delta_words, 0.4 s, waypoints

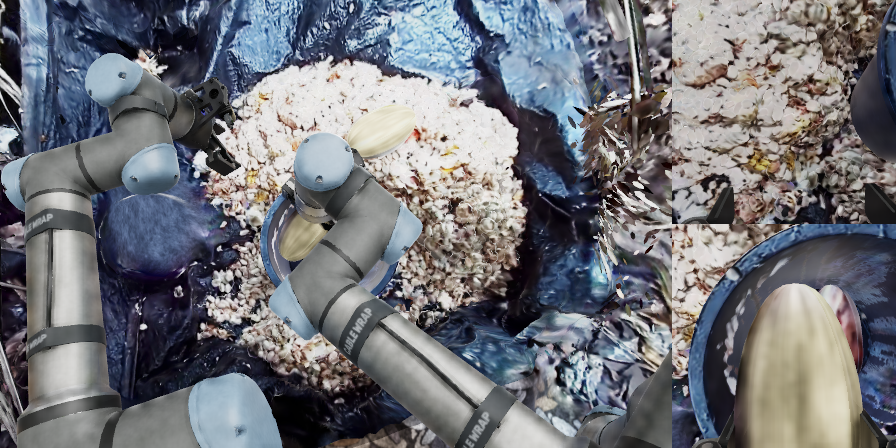R -42 792 277, -8 99 8, 78 12 -61, 77. L -222 785 429, 30 94 15, 42 1 -91, 88. Camera 1057, 0 95 32, 100 0 0

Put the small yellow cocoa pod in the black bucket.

R left 1 down 122 away 20 tipaway 2 cw 8 tipleft 3 close 41 L down 1
